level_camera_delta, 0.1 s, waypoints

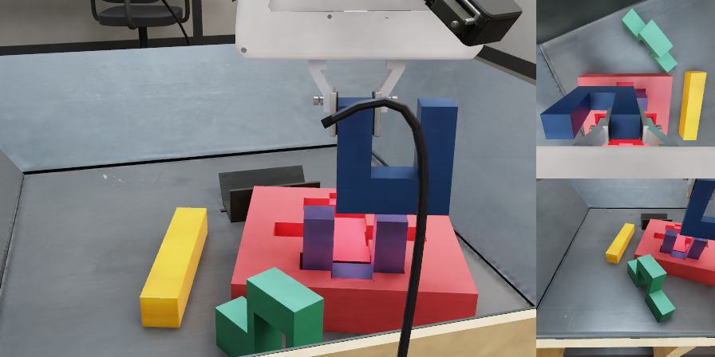R 75 183 555, 2 100 -4, -100 2 9, 30. Camera 390, 0 39 92, 100 0 0

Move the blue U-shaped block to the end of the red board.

R509512465504497502470
